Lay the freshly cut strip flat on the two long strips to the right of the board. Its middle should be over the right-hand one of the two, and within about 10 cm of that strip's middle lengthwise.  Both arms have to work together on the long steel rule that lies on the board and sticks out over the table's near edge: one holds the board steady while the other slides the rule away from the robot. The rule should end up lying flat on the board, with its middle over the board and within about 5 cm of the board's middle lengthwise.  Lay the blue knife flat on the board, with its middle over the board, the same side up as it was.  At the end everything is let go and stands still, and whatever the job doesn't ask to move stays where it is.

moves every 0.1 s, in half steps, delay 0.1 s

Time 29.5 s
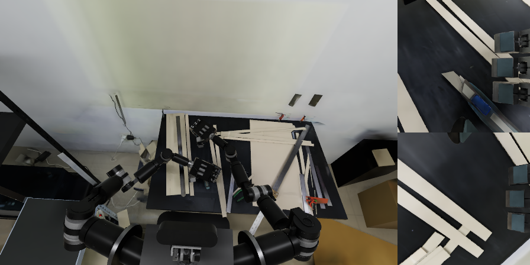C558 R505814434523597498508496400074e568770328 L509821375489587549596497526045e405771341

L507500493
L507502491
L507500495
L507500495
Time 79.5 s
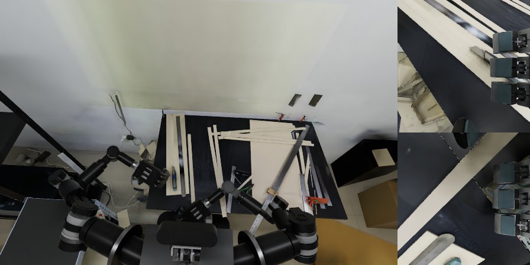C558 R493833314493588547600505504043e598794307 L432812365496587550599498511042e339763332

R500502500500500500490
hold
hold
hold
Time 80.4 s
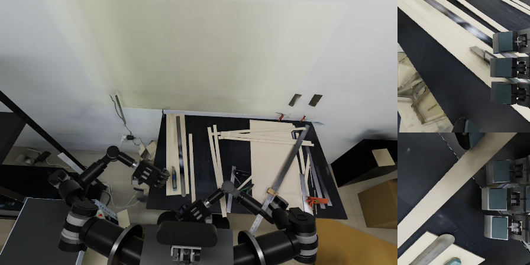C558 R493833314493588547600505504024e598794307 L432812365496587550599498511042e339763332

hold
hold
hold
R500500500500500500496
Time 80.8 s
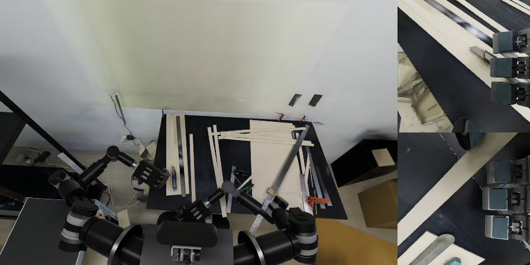C558 R493833314493588547600505504024e598794307 L432812365496587550599498511042e339763332

hold
hold
hold
hold
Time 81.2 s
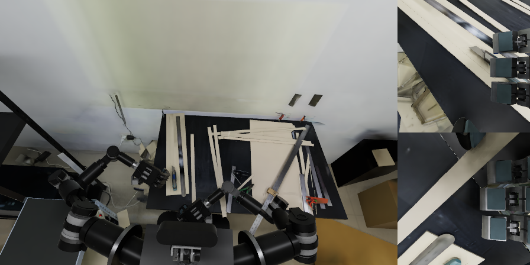C558 R493833314493588547600506504019e598794307 L432812365496587550599498511042e339763332

hold
R500500498
R502500498
R505498495
R509496493
R512496486500498500500
R516500484
R520500483500496500500
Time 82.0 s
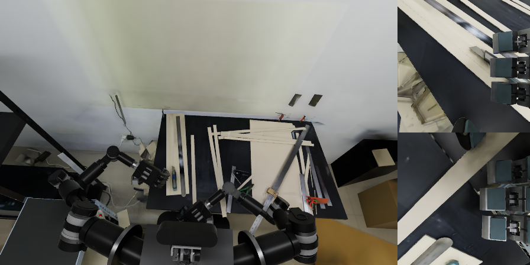C558 R494833312493588547600506505019e600794306 L432812365496587550599498511042e339763332

R522500483
R522500481500496500500
R522500481500494500500
R522500481
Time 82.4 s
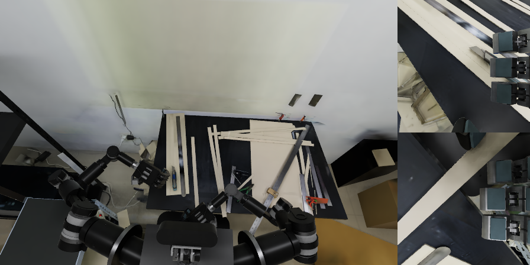C558 R499833308492588547600505508019e603795304 L432812365496587550599498511042e339763332

R522500481498496500500
R522502481
R520500481500496500500
R512500488
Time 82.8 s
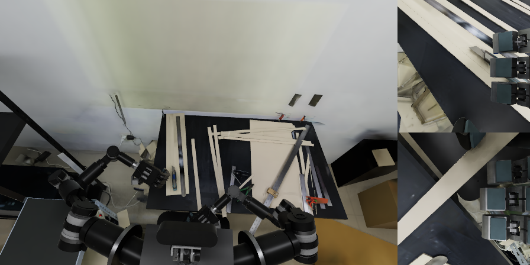C558 R503833304490589546599505511019e607795302 L432812365496587550599498511042e339763332

R515500490
R520500485500496500500
R522500483
R522500483500496500500
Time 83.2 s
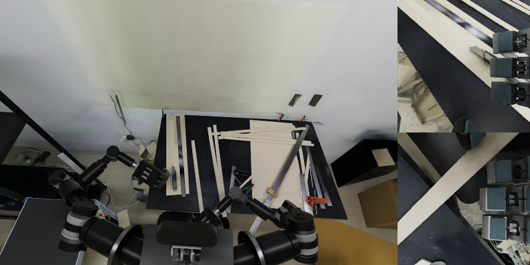C558 R507833301489588545599505513019e610795301 L432812365496587550599498511042e339763332

R524500483
R524500483500496500500
R524502483
R522500483500496500500
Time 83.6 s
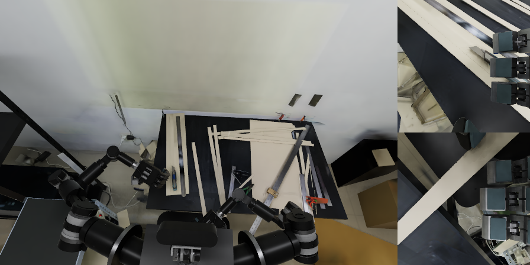C558 R512833297488588545599505516019e614795299 L432812365496587550599498511042e339763332

R513500490
R515500490
R520500483500498500500
R522500481500496500500
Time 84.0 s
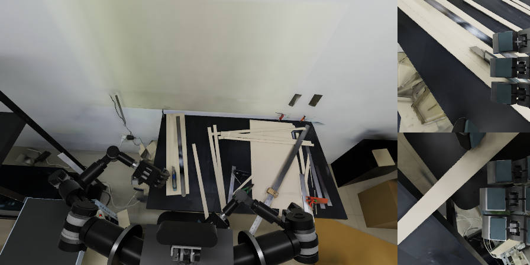C558 R515833295487588545598505518019e618795297 L432812365496587550599498511042e339763332

R522500483
R524500483500496500500
R524500483
R522500483500496500500
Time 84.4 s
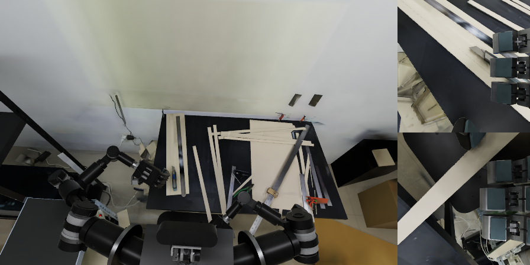C558 R520833291486588545598505520019e622794295 L432812365496587550599498511042e339763332

R522500483
R513500490
R514500488500498498500
R520500483
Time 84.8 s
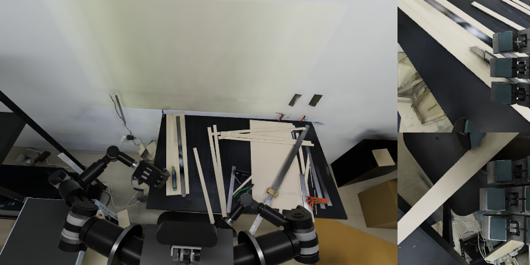C558 R524833288485588544597505522019e625793294 L432812365496587550599498511042e339763332

R522500483500496500500
R513500490
R511500492
R512500488
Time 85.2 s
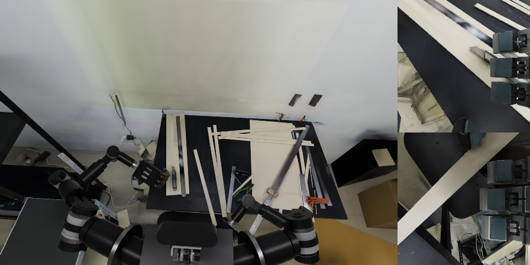C558 R527833285485588544597505524019e628793292 L432812365496587550599498511042e339763332

R509500493
R504500497
R502500498500498500513
R502498498500498500513
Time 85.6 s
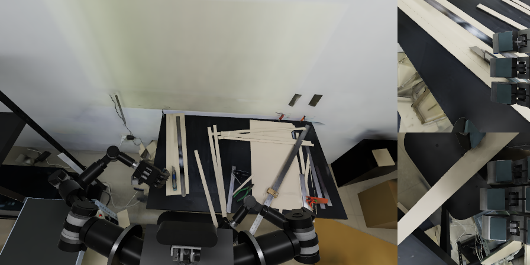C558 R529833284485589544597505525024e629792291 L432812365496587550599498511042e339763332

R500496500500500500512
R502496500500500500509
R502492502500500500507
R501488504500500500506
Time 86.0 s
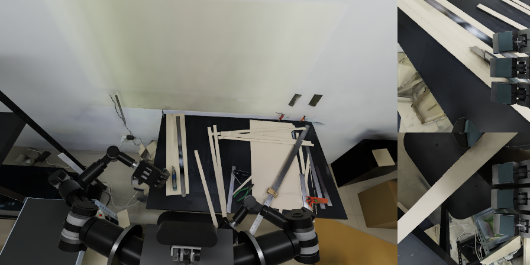C558 R529833284484589544597505525043e629792291 L432812365496587550599498511042e339763332

R497482508
R495478511
R494482515
R494484517
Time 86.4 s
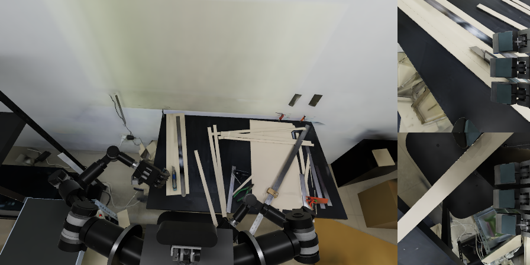C558 R529829285485589543597504524046e629792293 L432812365496587550599498511042e339763332

R493490521
R491496525
R492498527
R493496525
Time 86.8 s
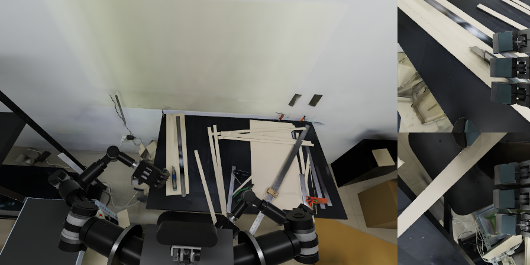C558 R527827290485589544597505525046e626792297 L432812365496587550599498511042e339763332

R493496525
R491498525
R491498525
R493496525
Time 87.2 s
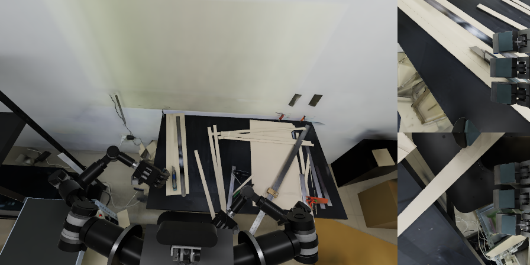C558 R525827297485589544597505524046e623792301 L432812365496587550599498511042e339763332

R496496515
R496498515
R495498519
R495498521e483502506
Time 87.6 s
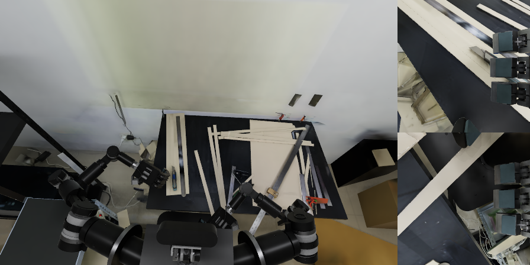C558 R524826300485589544597505524046e621792303 L432812365496587550599498511042e339763332

R495498519e483502506
R494498515
R496500515
R496500515
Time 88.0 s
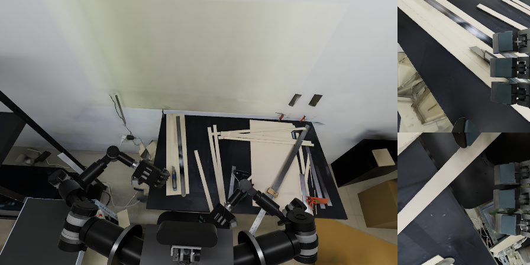C558 R523826305484589544597505524046e618792305 L432812365496587550599498511042e339763332

R496498513
R497498510
R497498508
R497500508
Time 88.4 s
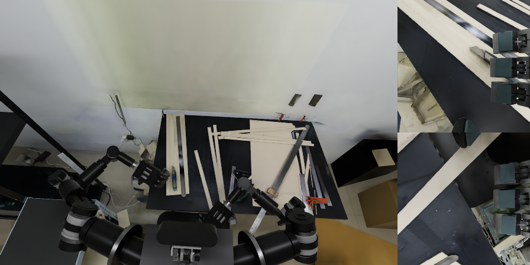C558 R522826307485589544597505524046e617791307 L432812365496587550599498511042e339763332

R497498508
R499498504
R501502504
R501502504
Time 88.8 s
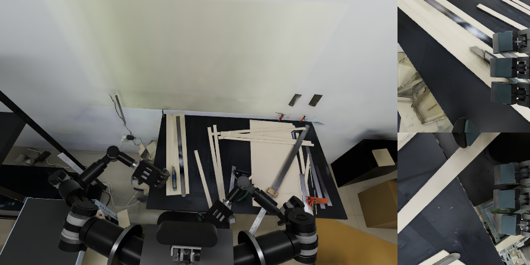C558 R521826309485589544597505524046e616791308 L432812365496587550599498511042e339763332

R499502504
R499502504
R499502504
R499502504
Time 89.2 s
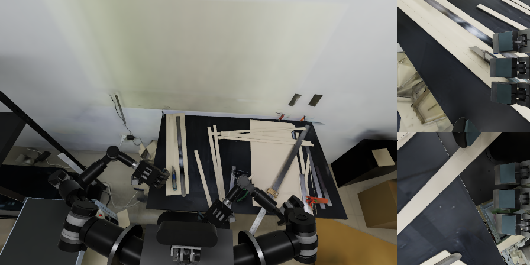C558 R521826310485589544597505524046e615791308 L432812365496587550599498511042e339763332

hold
R500502502
R500504502
R500504502
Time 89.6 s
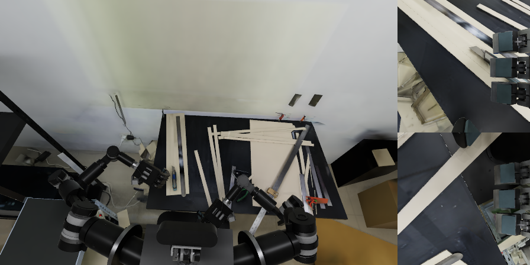C558 R521827311485589544597505524046e615791308 L432812365496587550599498511042e339763332

R500504502
R500504502
hold
R500502500
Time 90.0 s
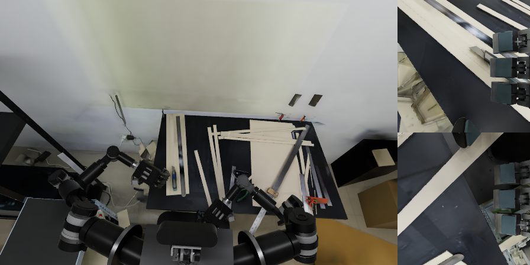C558 R521828312485589544597505524046e614791309 L432812365496587550599498511042e339763332

hold
hold
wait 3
R502502502
R503506504500502500500
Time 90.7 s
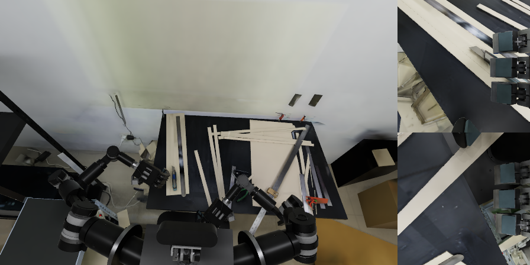C558 R521828312484589544597505525046e615791308 L432812365496587550599498511042e339763332

R505510505500504502500
R505514505500506502500
R505518503
R502520502
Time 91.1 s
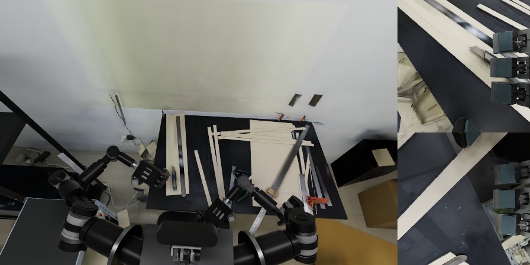C558 R521830313484588545597506523046e615791308 L432812365496587550599498511042e339763332

R500516500
R500512498
R500508500500500500496
hold
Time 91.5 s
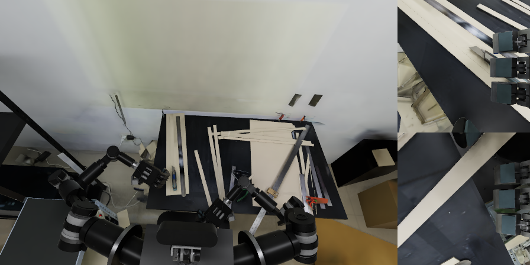C558 R522833313484588545597506522043e616791307 L432812365496587550599498511042e339763332

R500500500500500500491
R500500500500500500490
hold
hold
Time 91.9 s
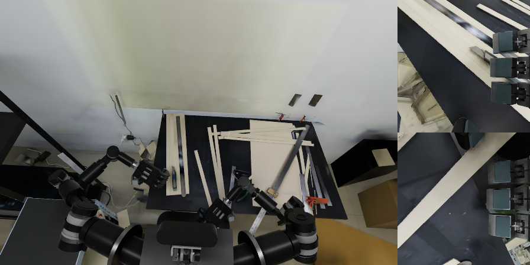C558 R522833313484588545597506522032e616791307 L432812365496587550599498511042e339763332

hold
hold
hold
R500500500500500500492
R500500500500500500492
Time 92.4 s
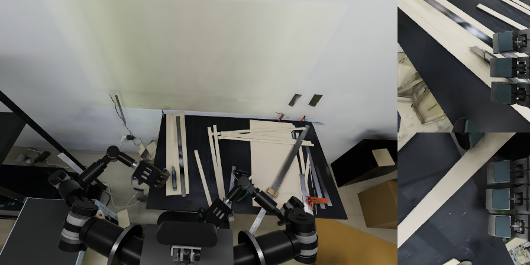C558 R522833313484588545597506522027e616791307 L432812365496587550599498511042e339763332

hold
hold
hold
hold
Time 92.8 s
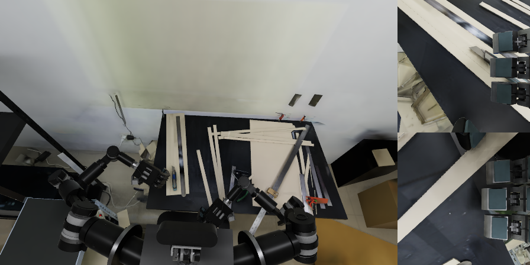C558 R522833313484588545597506522023e616791307 L432812365496587550599498511042e339763332

R502500500500500498494
R500500500500500500494
hold
hold
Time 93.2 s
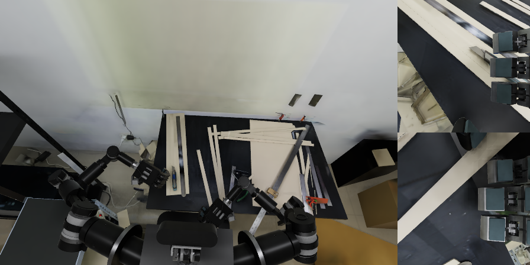C558 R522833313485588545597506522016e616791307 L432812365496587550599498511042e339763332

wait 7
R500498500502500500496
hold
R502496500
R500492500
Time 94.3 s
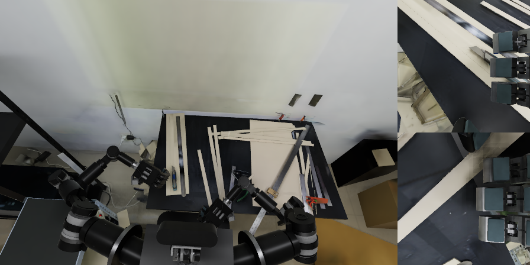C558 R522833314485588545597506522011e616791307 L432812365496587550599498511042e339763332

R500488500504500499500
R500500500500500500500
R500500500500500500500
R500496500
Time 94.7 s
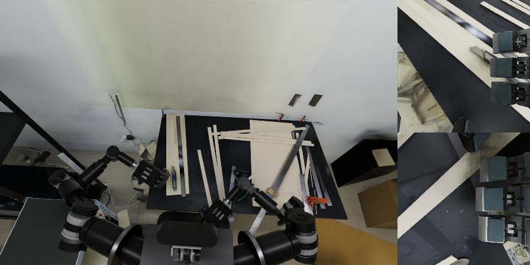C558 R521832313485588545597506522011e616791307 L432812365496587550599498511042e339763332

hold
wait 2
R500498498
R500496500
R500492500500500500510
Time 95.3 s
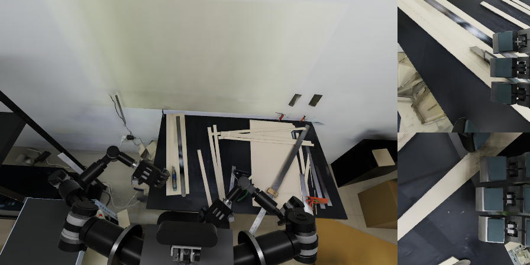C558 R522832313485588546597505522011e616791307 L432812365496587550599498511042e339763332

R500490498500500500510
R498494500500504500509
R498496500500506500508
R498498500500506500510
